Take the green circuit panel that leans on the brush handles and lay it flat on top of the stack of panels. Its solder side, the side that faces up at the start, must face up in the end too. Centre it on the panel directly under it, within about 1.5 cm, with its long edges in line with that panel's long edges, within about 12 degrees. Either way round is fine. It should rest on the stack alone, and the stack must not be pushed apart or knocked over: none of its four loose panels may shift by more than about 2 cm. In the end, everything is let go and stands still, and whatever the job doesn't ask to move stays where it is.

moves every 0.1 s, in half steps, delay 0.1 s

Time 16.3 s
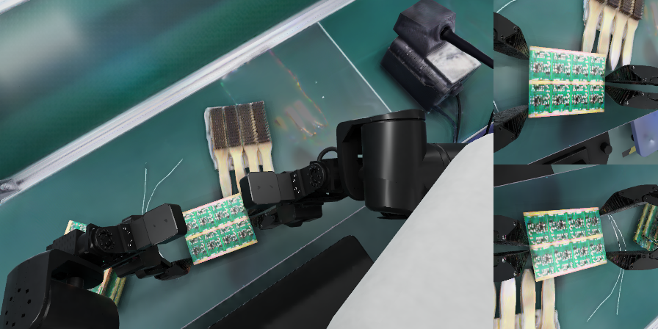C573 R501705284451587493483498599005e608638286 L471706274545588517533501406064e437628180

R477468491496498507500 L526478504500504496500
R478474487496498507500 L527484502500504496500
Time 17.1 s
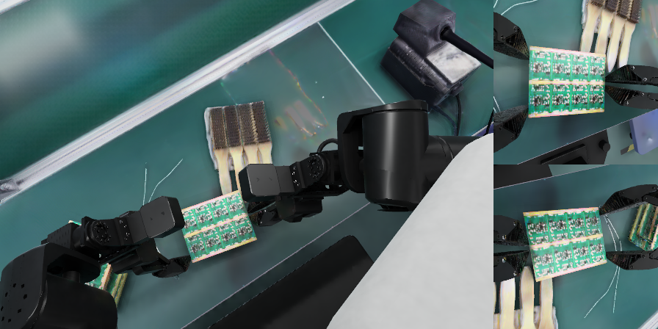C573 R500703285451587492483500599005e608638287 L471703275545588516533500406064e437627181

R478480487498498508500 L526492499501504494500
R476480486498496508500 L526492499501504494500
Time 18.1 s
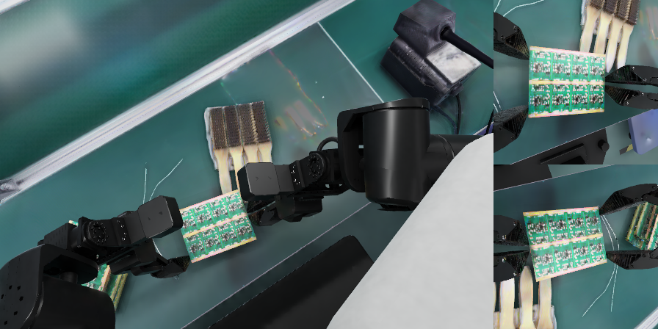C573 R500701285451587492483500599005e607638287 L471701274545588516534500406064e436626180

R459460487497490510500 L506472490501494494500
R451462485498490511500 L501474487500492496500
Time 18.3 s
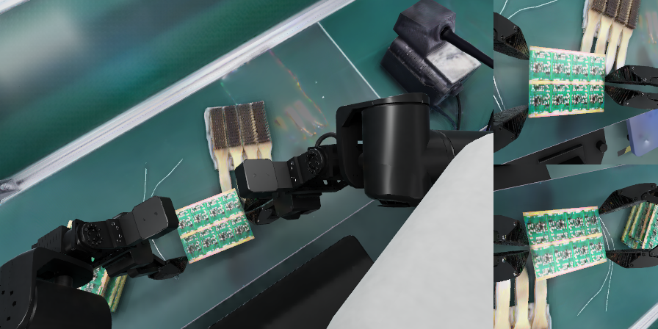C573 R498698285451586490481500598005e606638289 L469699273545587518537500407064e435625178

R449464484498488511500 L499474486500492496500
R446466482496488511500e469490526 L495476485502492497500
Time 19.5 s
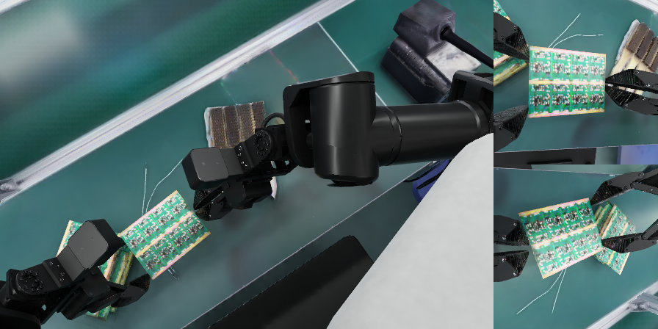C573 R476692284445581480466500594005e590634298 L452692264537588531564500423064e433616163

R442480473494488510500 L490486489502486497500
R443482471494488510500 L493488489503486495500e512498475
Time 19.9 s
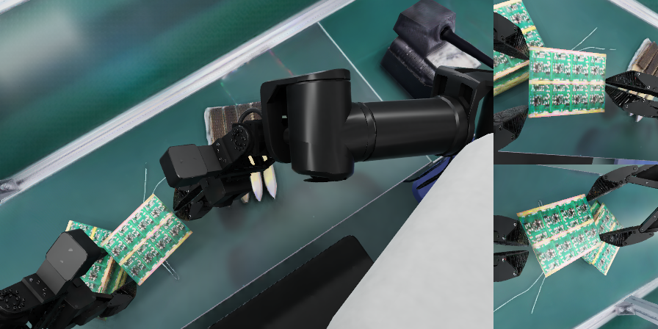C573 R467691284443578476462500592005e584633299 L446692261533588535573500431064e434614158

R446482470495488509500 L492488493502486497500
R445484468495488509500 L491488492502486497500
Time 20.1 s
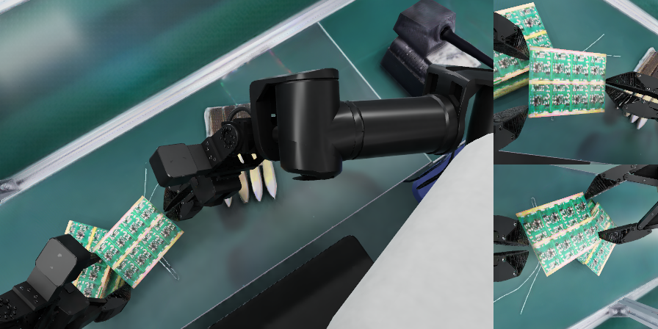C573 R463691284442577475459500591005e581632299 L443692259531588537577500436064e435613156

R448486467493488508500 L492488493505488496500
R448486467493488508500 L491490495505488496500
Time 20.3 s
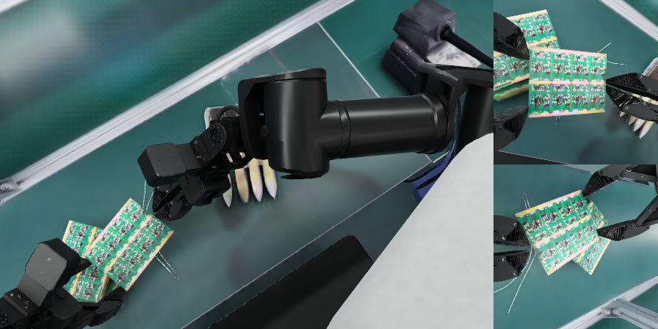C573 R458690283441576473457499590004e577632299 L440691258528588538581500441064e436613154

R448486467493488508500 L490490497505488496500
R449488465493488508500 L490490497503486495500
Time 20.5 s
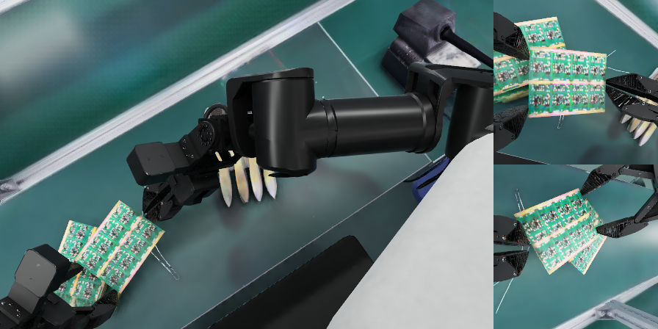C573 R454690283441575471455500590004e574631299 L437691256526588540584501445064e437613152

R447488464493488508500 L491492495503486495500
R448488462493488508500 L490492497504488498500
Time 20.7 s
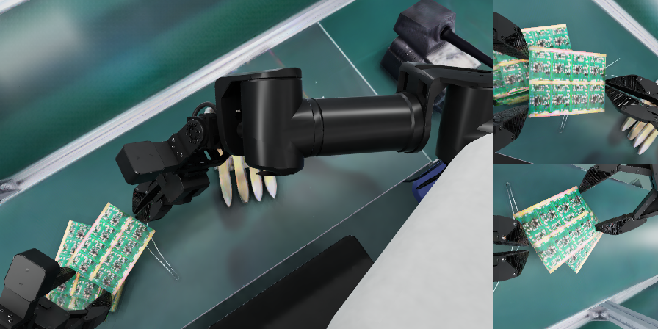C573 R450691283440574469454500589004e570631299 L434691255524588542587500451064e439614150

R448488462493488508500 L489494498504488498500
R451490462493490508500 L491494499505490496500
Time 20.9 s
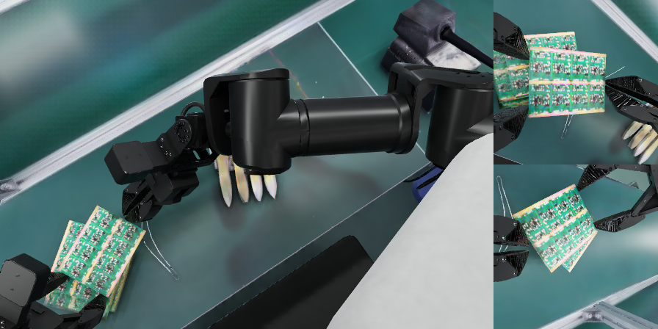C573 R445691282439572467452499588004e567630298 L431692254521588543590500456064e440614149

R451490462493490508500 L491494499505490496500
R455492462494490506500 L492496502505492496500
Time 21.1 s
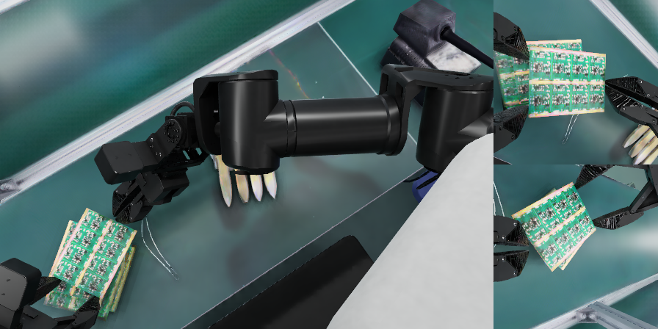C573 R441691282439571466451499587004e563629297 L428692252519588544592501460064e442615148

R458492461494490506500 L494496503502492497500
R462492462492490505500 L498498503502494497500
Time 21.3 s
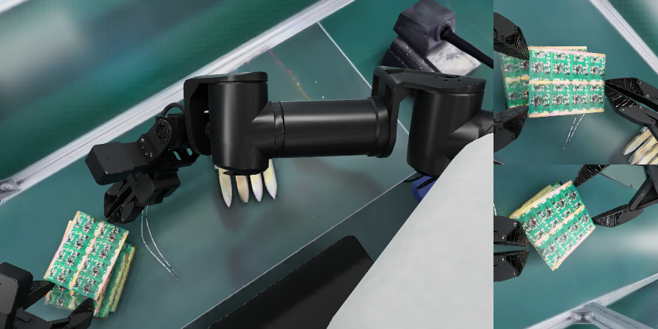C573 R437692281438570465449499586004e560629296 L426692251517588545593500464064e443615148

R467492462492492505500e466482499 L499498506505496496500
R473492463495492504500e474484501 L504498509505498496500
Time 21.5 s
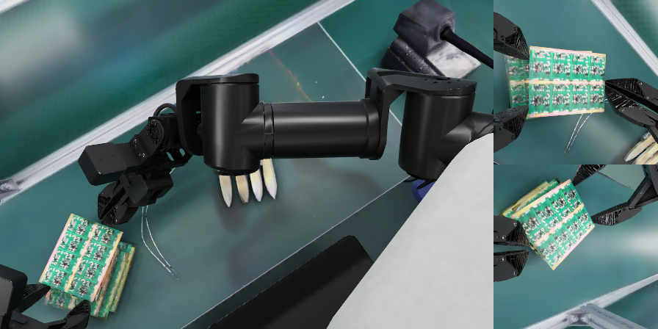C573 R435693281438570463449500586004e557628295 L424693251516588545594500467064e443616148

R479494464496492502500 L507500511504498498500
R485492466495492504500 L512498512
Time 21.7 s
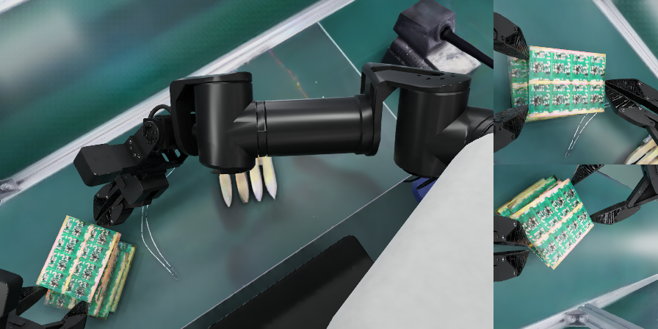C573 R433694280438569463448500585004e555626296 L423694250515588545595500469064e444616147

R490492466495492504500 L515498514506502497500
R491492464495494504500 L515498514506504497500
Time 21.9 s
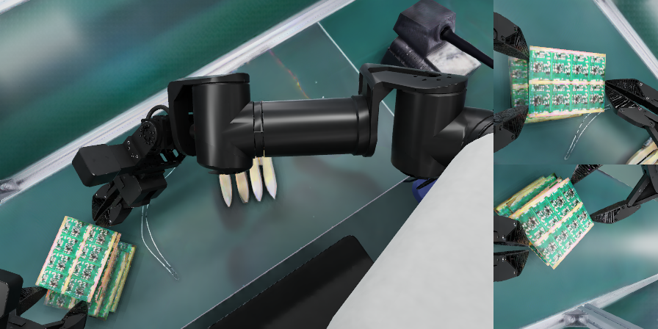C573 R432695281438569463448499585004e554626295 L423695250514588546595500470064e444617147

R491492464495494504500 L516496512504504498500
R491490464495494504500e491490504 L513494513
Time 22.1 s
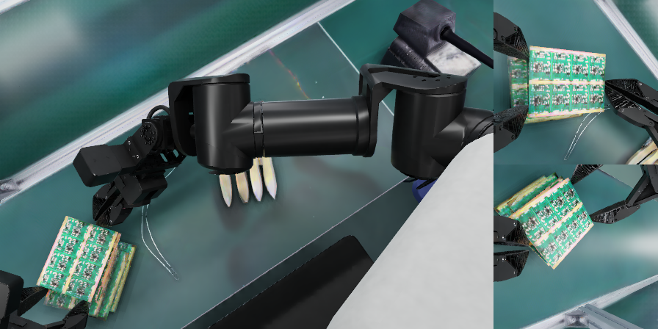C573 R432695281438569463447499585004e554626295 L423695250515588546595500470064e445617147

R491490464495494501500e490488508 L515494514
R492486467496492502500 L515492514504504498500
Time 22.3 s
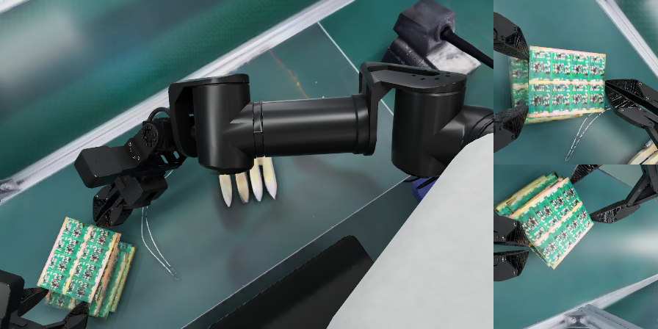C573 R432696280438569463448500585004e554625296 L423696250515588546595500470064e444617147

R490484466495494504500 L515490514505504499500
R491484464495494504500 L515490514504504498500
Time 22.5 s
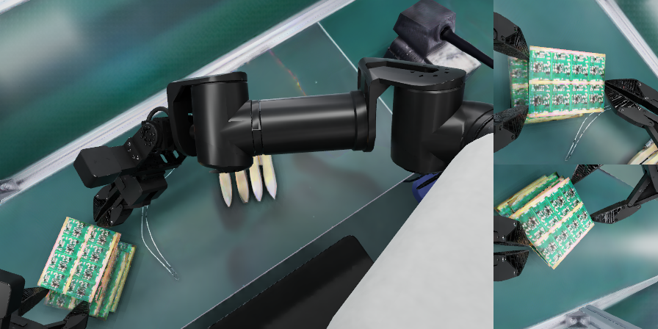C573 R432696280439569462447499585004e553625297 L423696250514588546595500470064e444617148

R493484465495494504500 L515490514504504498500
R493484465495494504500 L515490514504504498500
R491484464495494504500 L515490514504504498500
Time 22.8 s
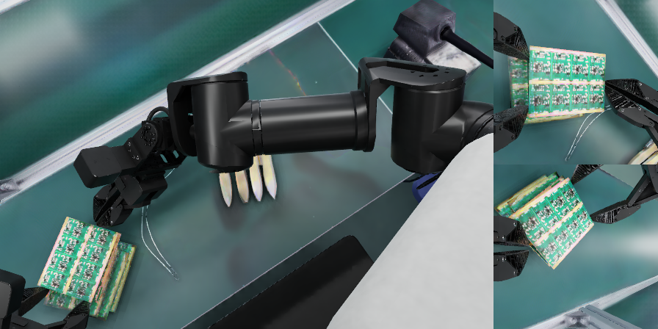C573 R432696280438569462447499585004e553625297 L423696250514588546595500470064e444617148

R491484464494494503500 L515490514504504498500
R491484464494494503500 L515490514504504498500
R491488464494494503500 L515492514504504498500
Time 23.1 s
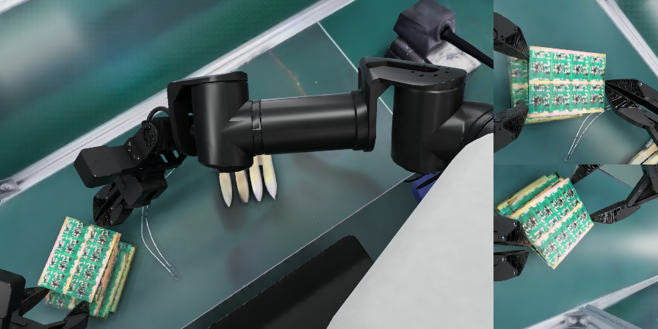C573 R432696281438569462447499585004e553625297 L423696250514588546595500470064e444618148

R491490464495494504500 L513496513504504498500
R493494473496496502500 L511498509
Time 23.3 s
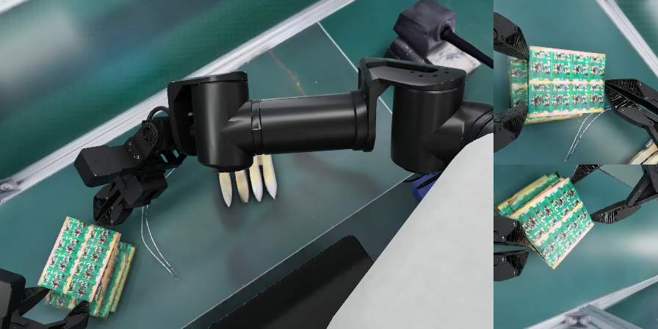C573 R432696281438569462447499585004e553625297 L423696250514588546595500470064e444618148

R497498482497498501500 L508500507503504499500
R498502492498498499500 L502500504501502498500
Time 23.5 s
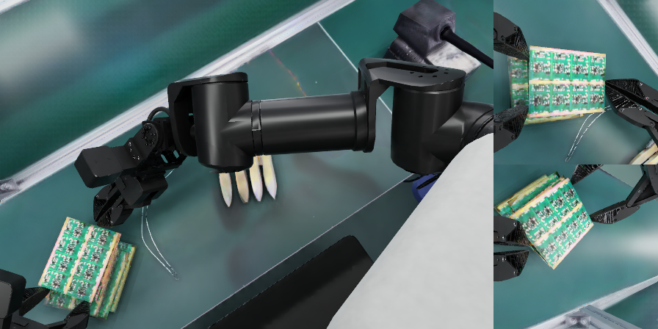C573 R432696281438569462447499585004e553625296 L423697250515588546595500470064e444618148

R500508500501500498500 L500502500498500499500
R505504508 L499498490
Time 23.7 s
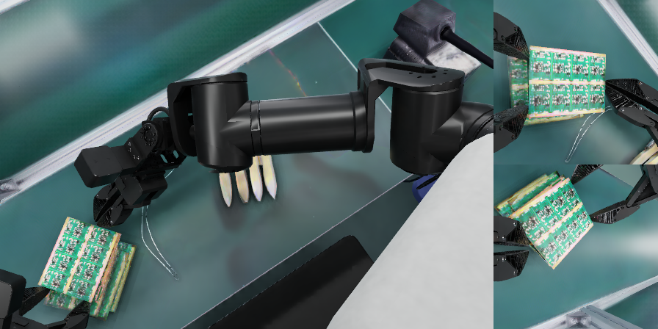C573 R432697281439569462447500585004e553625296 L423697250515588546595500470064e444618148

R507500516e503488515 L495496481
R507490523500500500513e506484522 L492490474
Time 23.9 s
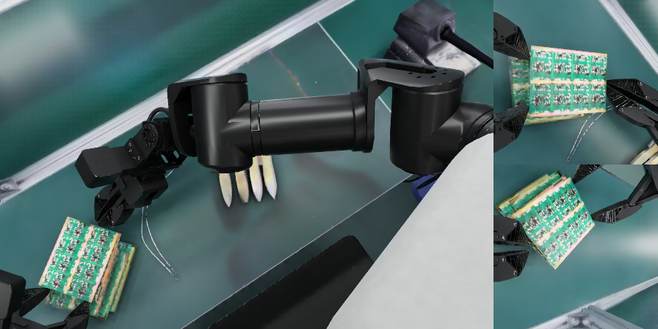C573 R433697281439569462447500585005e553624297 L423697249515588545595499470064e445617147

R508482530500500500513 L491482476
R506458525500500500540 L492458479500502500516
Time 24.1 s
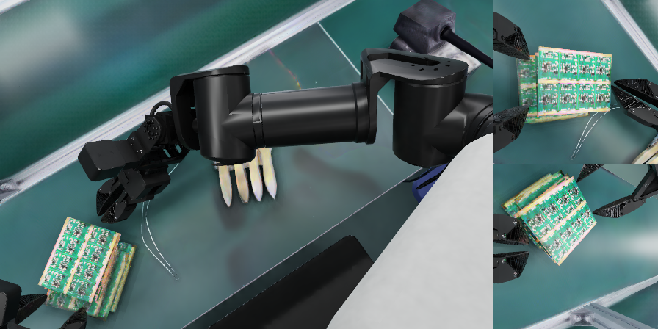C573 R434697284439570462447500585011e554623299 L422696247515588545595499470064e445616145

R504438521500500500539 L492438479500502500516
R498420520501498503540 L488428481501500503525
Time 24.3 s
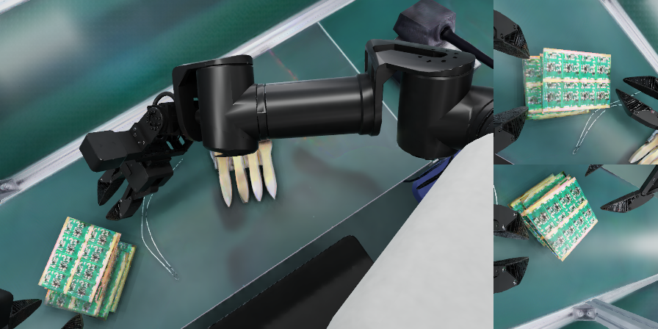C573 R435693286440570462448501585032e555621301 L422692245516588545595499469070e446614143

R499420518501498503540 L490428482502500501518
R499436513501500503540 L494444487500500500512
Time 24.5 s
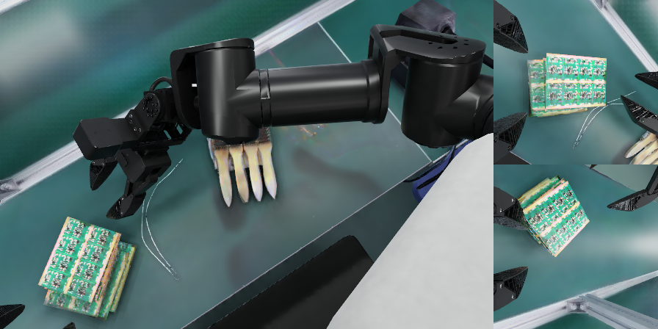C573 R435686288440570462447500585057e556619304 L421685243516588545595499469084e446612141

R498454508499500502529 L494462490500498500505
R498476503499500502515 L499480495
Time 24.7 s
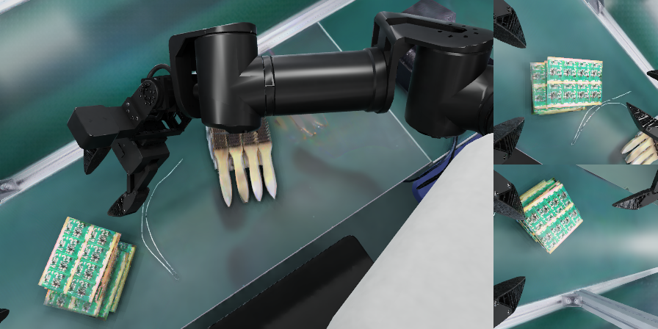C573 R435681289439570462447500585082e557617306 L420680241515588546595499469092e446610140

R497488501499500502505 L499492497
R498494499
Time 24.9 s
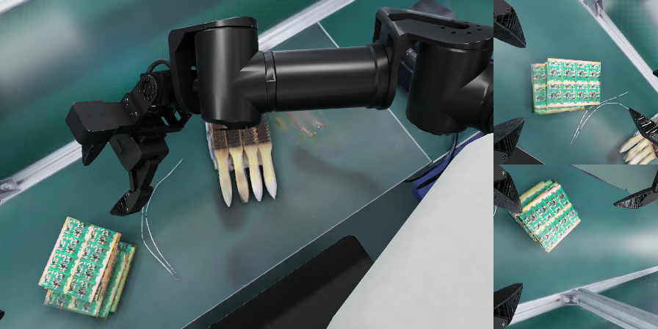C573 R435679289439570462447500585092e557617307 L419678241515588546595500469092e446610140

R498494499
R498496499
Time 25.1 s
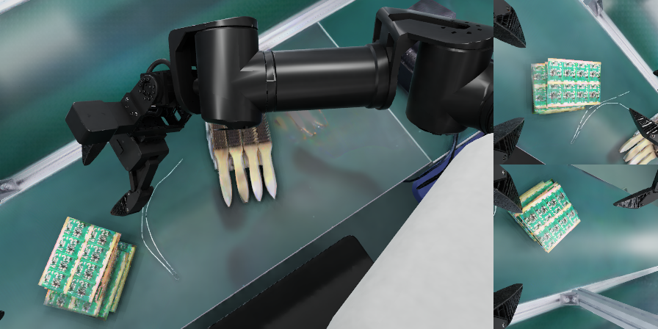C573 R435679289439570462447500585092e558617307 L419678241515588546595500469092e446610140

R498496499
hold
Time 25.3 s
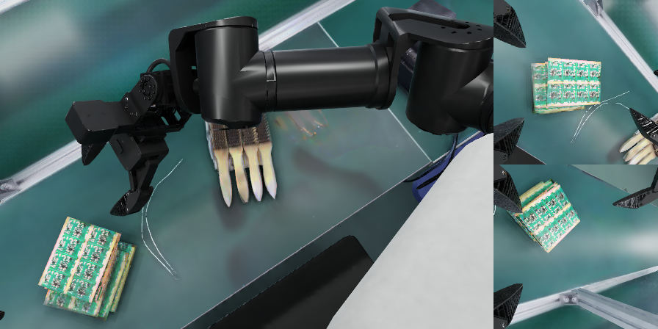C573 R435679289439570462447500585092e558617307 L420678241515588546595499469092e446610140

hold
hold
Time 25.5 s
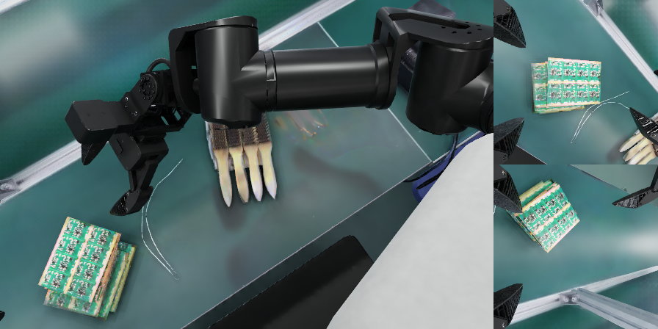C573 R435679289439569462447500585092e558617307 L420678241515588546595499469092e446610140

hold
hold
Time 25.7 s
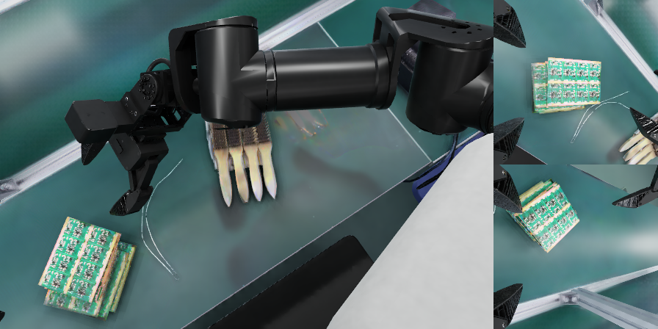C573 R435679289439569462447500585092e558617307 L420678241515588546595499469092e446610139

hold
hold
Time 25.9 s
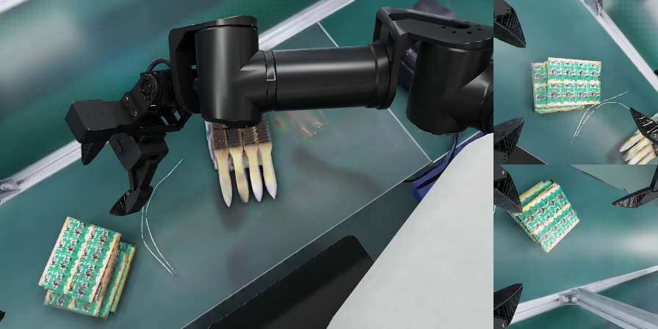C573 R435679289439569462447500585092e558617307 L420678241515588546595499469092e446610139

hold
hold
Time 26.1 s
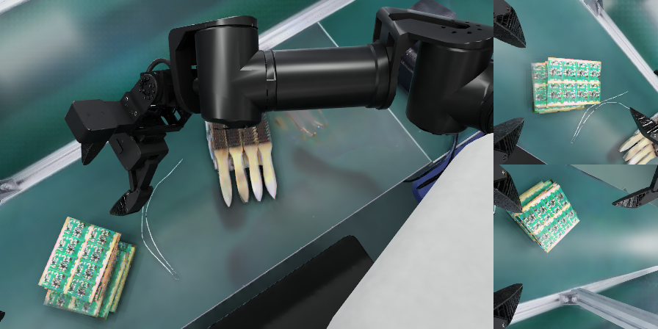C573 R435679289439569462447500585092e558617307 L420678241515588546595499469092e446610139

done
